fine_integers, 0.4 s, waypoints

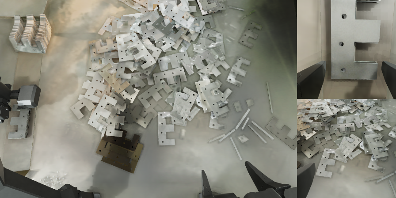R 105 -148 208, 81 16 -56, 18 -98 -2, 86. L 273 394 28, -19 -2 -98, -5 100 -1, 60. Camera 139 6 615, 27 -1 -96, 0 -100 1
10494,-14777,20768,-26813,-2291,-14156,8600,27343,39406,2770,700,-29539,212,5990

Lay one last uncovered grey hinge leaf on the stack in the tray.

10492,-14772,20770,-26805,-2292,-14162,8600,27308,39364,3970,697,-29690,131,6248
